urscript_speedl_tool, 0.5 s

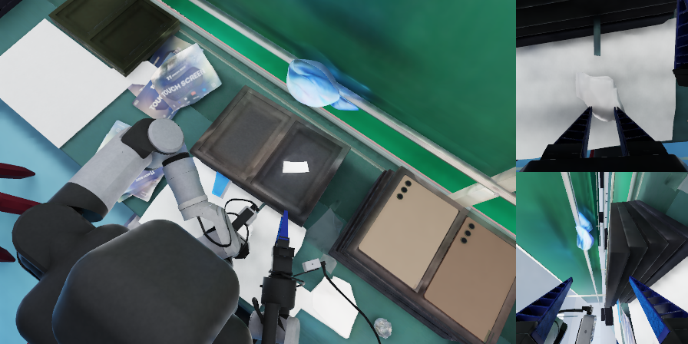R 71 910 146, 18 0 98, -1 100 0, 103. L -66 1017 100, 18 96 21, 76 0 -65, 42. Camera 1068, 0 96 29, 100 0 0

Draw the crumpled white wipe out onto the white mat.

speedl(in_tool([0.001, 0.020, 0.000, 0.00, 0.00, 0.00]), a=5) # right
rq_move(0) # right
speedl(in_tool([-0.009, 0.003, 0.020, 0.00, 0.00, 0.00]), a=5) # left
rq_move(255) # left
